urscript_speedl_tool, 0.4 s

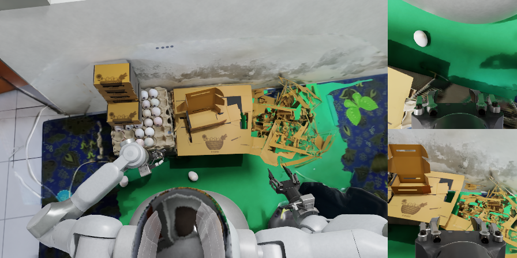R 337 1096 199, -17 60 78, 98 0 21, 60. L -174 1276 275, 16 97 16, -90 21 -37, 61. Camera 1478, 1 95 32, 100 -1 0

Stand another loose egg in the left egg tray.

speedl(in_tool([0.000, 0.000, 0.000, 0.00, 0.00, 0.00]), a=5) # right
rq_move(94) # right
speedl(in_tool([0.167, -0.144, 0.167, -0.29, 0.35, -0.49]), a=5) # left
rq_move(92) # left
